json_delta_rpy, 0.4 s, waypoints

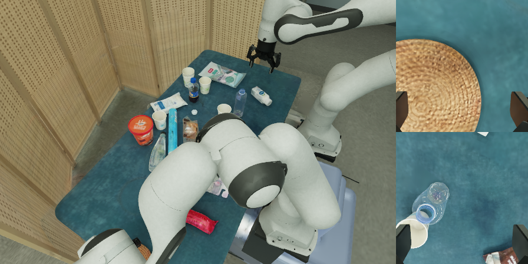R 326 -254 312, -1 0 -100, -100 2 1, 85. L 416 643 83, 10 -42 -90, -32 -87 37, 85. Camera 106 699 997, 32 -55 -78, -86 -50 0

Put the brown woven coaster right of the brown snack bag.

{"left": {"position": {"x": -25.0, "y": 37.6, "z": 4.8}, "rotation": {"roll": -14.7, "pitch": 2.0, "yaw": 16.0}}}
